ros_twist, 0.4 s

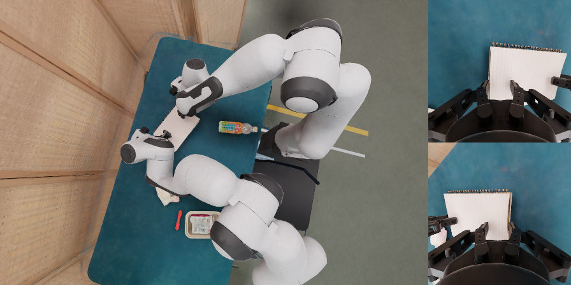R 557 -211 75, 13 35 -93, -29 -88 -37, 46. L 609 -43 66, -7 -31 -95, -28 -91 32, 46. Camera 338 14 1021, 4 -13 -99, -95 -31 0

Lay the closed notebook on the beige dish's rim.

right_twist: {linear: {x: -0.019, y: 0.091, z: 0.094}, angular: {x: 0.00, y: 0.00, z: -0.10}}
right_gripper: {position: 0.046}
left_twist: {linear: {x: -0.008, y: 0.084, z: 0.094}, angular: {x: 0.00, y: 0.00, z: -0.09}}
left_gripper: {position: 0.046}
